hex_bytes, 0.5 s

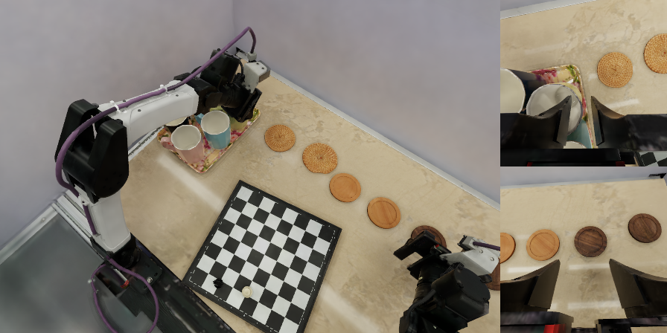R 420 671 79, 59 46 67, 75 0 -66, 88. L -15 655 484, 54 72 44, 65 -2 -76, 35. Camera 762, -1 91 42, 100 1 0

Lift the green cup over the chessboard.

8008008008008008000008068028068008008009D9
